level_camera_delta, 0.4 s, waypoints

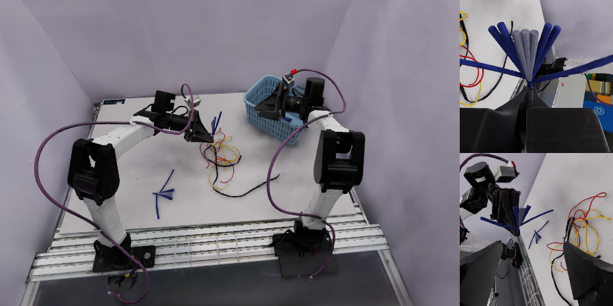R 103 619 618, -93 12 34, 27 86 44, 77. L -79 665 522, 94 34 4, 34 -91 -23, 3. Camera 864, -1 82 57, 100 1 0

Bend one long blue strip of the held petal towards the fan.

R467485476484499525506 L542452525500491471497
